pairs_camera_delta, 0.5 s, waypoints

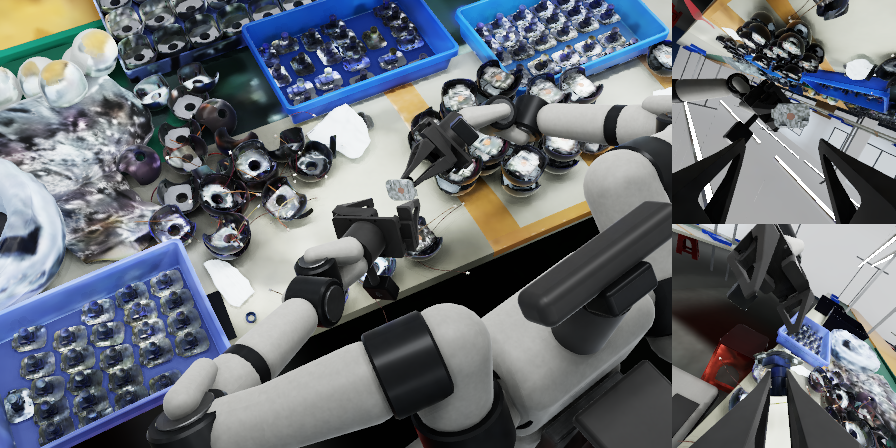R 115 -67 1275, -67 70 -23, -71 -70 -7, 15. L 85 -27 1210, 45 -53 72, -86 -3 51, 75. Camera 1282, 0 -53 -85

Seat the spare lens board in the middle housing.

R: position x=-1 y=+2 z=-1 rotation rx=-0.3 ry=-0.4 rz=+0.0 grip=-15 | L: position x=+1 y=-3 z=+7 rotation rx=-0.4 ry=-0.8 rz=-0.4 grip=+1
